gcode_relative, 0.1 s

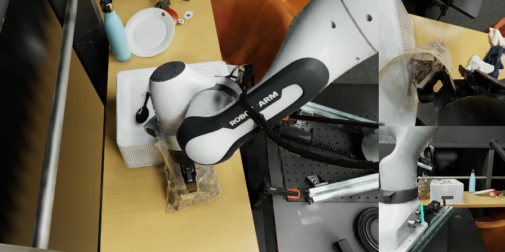R 582 151 149, -14 33 -93, -22 91 35, 49. Camera 568 359 879, 3 -45 -89, -100 -6 -1

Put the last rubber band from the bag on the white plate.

G91 G1 X-0.4 Y0.4 Z-2.8 A0.0 B0.0 C0.0 S48.4
